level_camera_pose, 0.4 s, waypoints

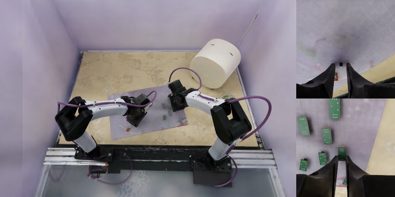R 136 890 420, -11 93 35, 97 1 26, 13. L -101 897 331, 11 98 15, 81 0 -59, 19. Camera 915, -3 87 48, 100 3 0
R534722355489593535597501526013 L475724333511598515581500441019

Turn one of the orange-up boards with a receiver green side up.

R534722355489593535597501526026 L475724333511598515581500441014
